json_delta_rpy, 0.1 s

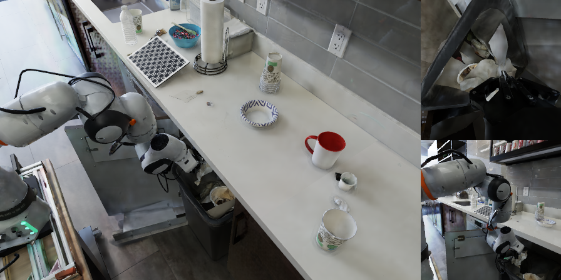R 673 8 -250, 56 6 -83, 59 67 44, 7. Camera 249 -712 832, 37 56 -74, 84 -54 1

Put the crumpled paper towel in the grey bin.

{"arm": {"position": {"x": -0.7, "y": 0.5, "z": 0.5}, "grip": 0.53}}
